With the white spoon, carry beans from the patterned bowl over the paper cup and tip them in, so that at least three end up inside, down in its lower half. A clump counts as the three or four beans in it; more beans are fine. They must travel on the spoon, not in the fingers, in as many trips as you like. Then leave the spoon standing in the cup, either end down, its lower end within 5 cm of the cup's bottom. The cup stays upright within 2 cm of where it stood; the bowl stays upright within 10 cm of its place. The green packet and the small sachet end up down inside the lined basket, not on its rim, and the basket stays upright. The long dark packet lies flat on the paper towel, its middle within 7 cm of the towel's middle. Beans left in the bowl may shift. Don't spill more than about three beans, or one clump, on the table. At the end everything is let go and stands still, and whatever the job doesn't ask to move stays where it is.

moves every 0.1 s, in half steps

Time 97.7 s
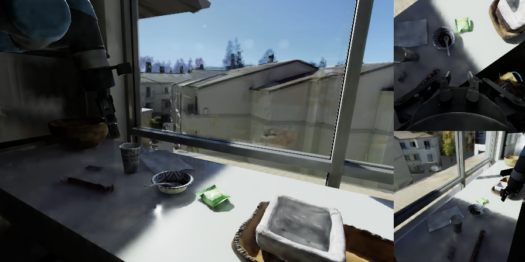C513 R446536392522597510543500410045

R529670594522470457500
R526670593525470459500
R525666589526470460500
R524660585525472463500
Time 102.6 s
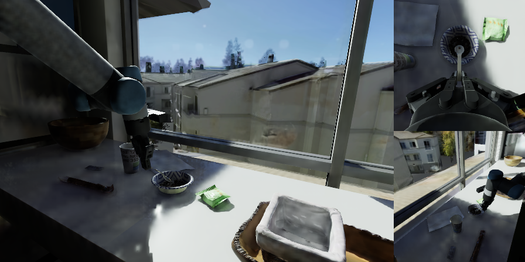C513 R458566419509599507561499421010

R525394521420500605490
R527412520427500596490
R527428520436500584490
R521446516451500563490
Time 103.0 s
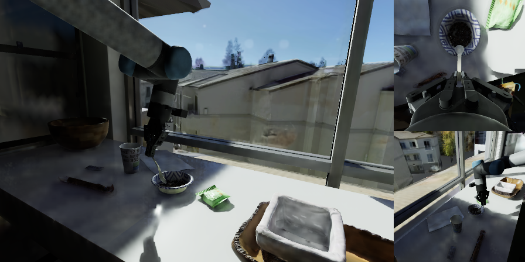C513 R461556421475595480562499421010

R515466511469500542490
R509482507481500524490
R506494504492500512490
R503498503496500506490
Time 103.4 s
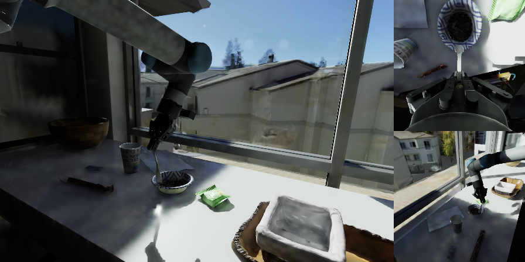C513 R462553422462588470562500421010

R503502503
R503502503
R501502502
hold
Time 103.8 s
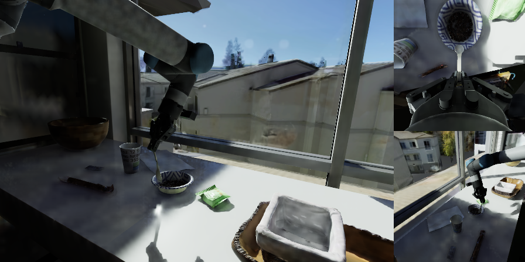C513 R463553422461587469562500421010

hold
hold
hold
hold
hold
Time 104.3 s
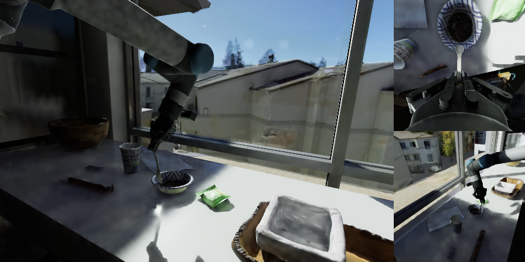C513 R463553422461587470562500421010

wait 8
R499514498497500503490
R499526496494500507490
R500536496496500506490
R500542496496500506490
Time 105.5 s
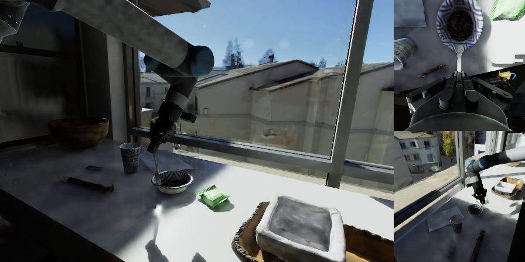C513 R462555422460586469562500421010

R497540493503500497490
R492538490510500488490
R484536485521502475490
R475532479527502464490
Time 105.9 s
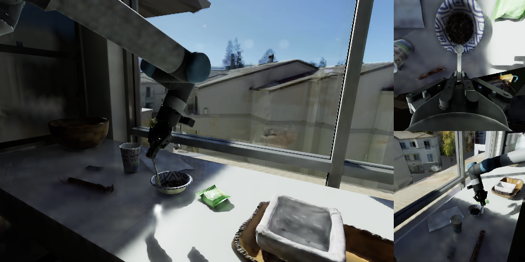C513 R461559421464589472561500421010

R474534478531500458490
R475536479534500455490
R488538490530500461490
R502540499528500466490
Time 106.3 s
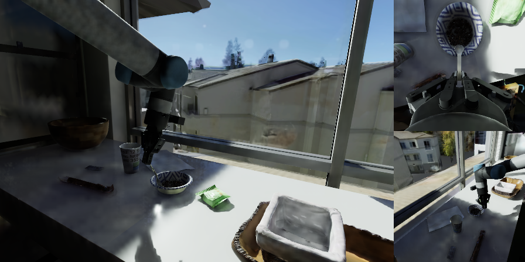C513 R458564419480597484561500421010

R518538513522500473490
R529536521519500476490
R538532528516500479490
R544530532514500480490
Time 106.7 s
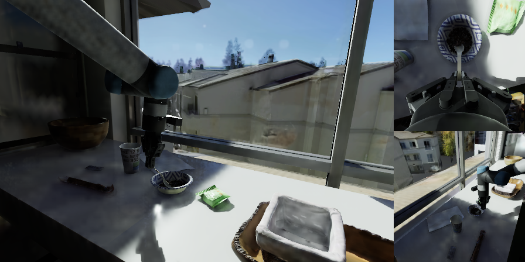C513 R461568421491599493561500421010

R539532530516500479490
R535534525517500477490
R523536517520500473490
R514536510521500471490
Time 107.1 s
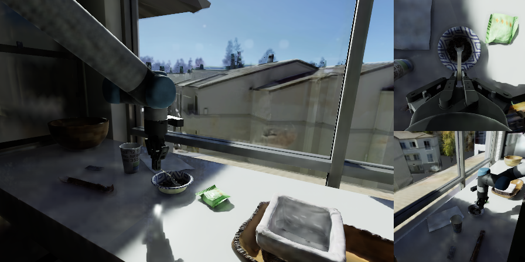C513 R466571424500600500561500421010

R506536504525500469490
R502532499526500467490
R499528496526500467490
R496524495526500467490
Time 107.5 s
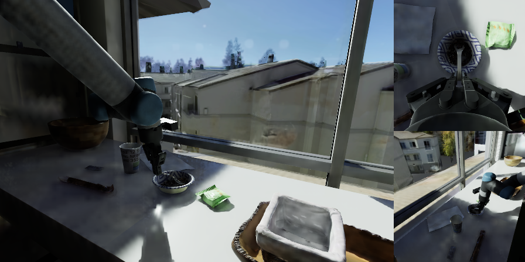C513 R466575424514599510561500421010

R494522496527500464490
R493520494527500464490
R491518493527500464490
R490516491527500464490
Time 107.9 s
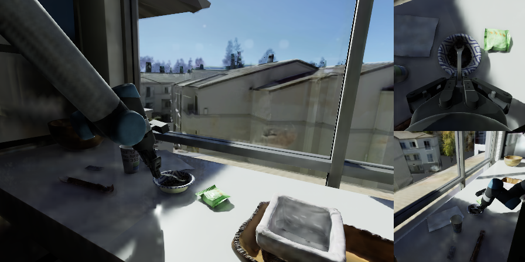C513 R465577424528594522561500421010

R487516488529500463490
R484514487528500462490
R481512484530500461490
R478510482532500460490
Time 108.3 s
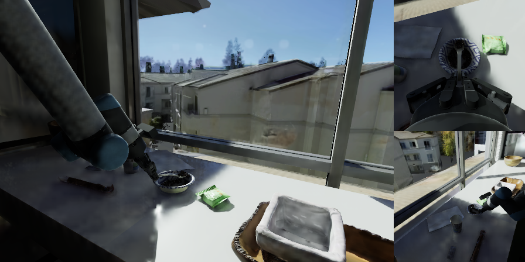C513 R464579423542585533561500421010

R480506482528500462490
R481506484527500464490
R486504486520500473490
R490504491513500482490
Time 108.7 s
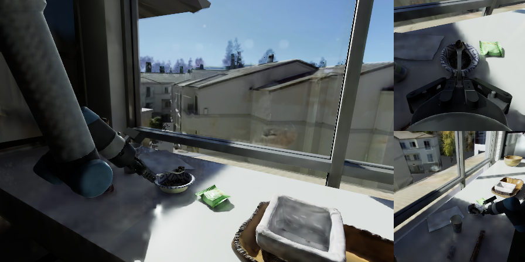C513 R462579421554573542561500421010

R493504494507500491490
R497504497
R499504496
R499504498
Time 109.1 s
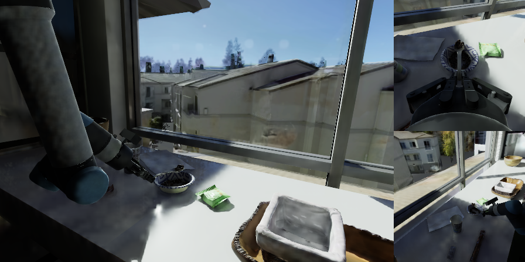C513 R461579421556570544561500421010

R499504498
hold
hold
hold
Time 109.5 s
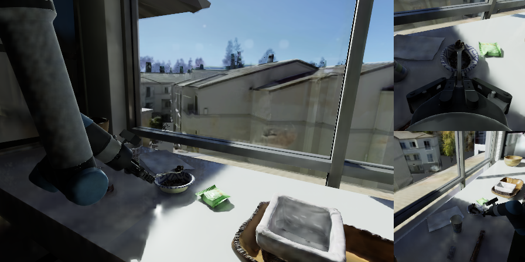C513 R461580420556570544561500421010

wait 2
R491488505
R482476509500498500490
R464454518501496497490
R449436524503494497490
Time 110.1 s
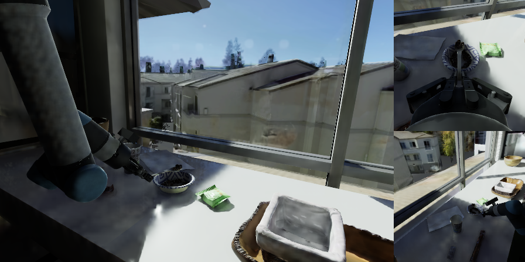C513 R459578421556571544562500421010

R434422534504492494490
R420414539506490493490
R409416547506490493490
R398422553507490495490
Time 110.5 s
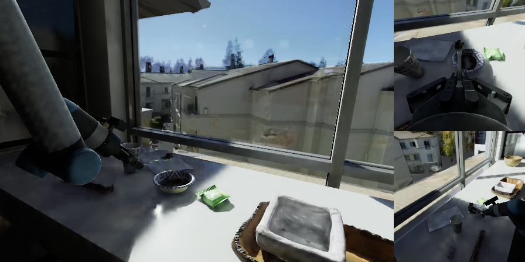C513 R450569425556569547565499424010

R390438561505492496490
R382450566504492499490
R377466570504494499490
R374476573502494499490
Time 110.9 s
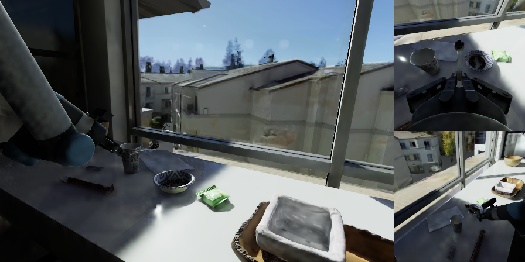C513 R436563433555568549567500426010

R370484575
R370490575502494499490
R376494573
R382496568
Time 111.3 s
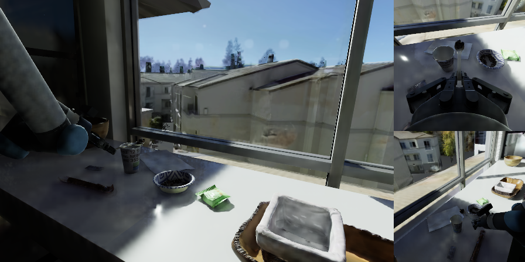C513 R421562441554567551569500428010

R402496558
R420498547
R444498534
R465498522
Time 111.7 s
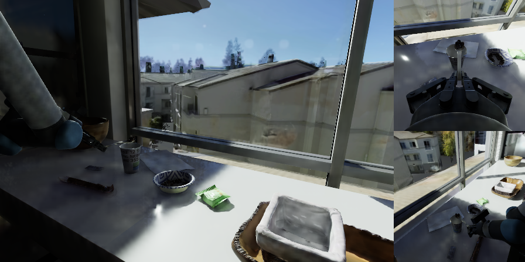C513 R411562447553567551570500428010

R482498513
R490498508
R495498504
R497498503
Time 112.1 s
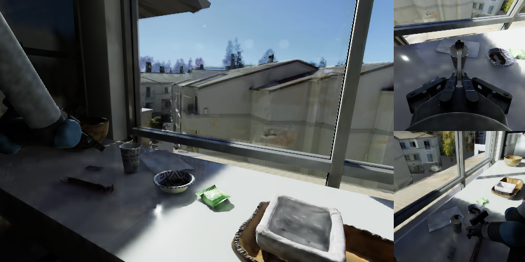C513 R409562448553567551570500428010

hold
hold
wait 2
R501490497491498510490
R499480496481498518490
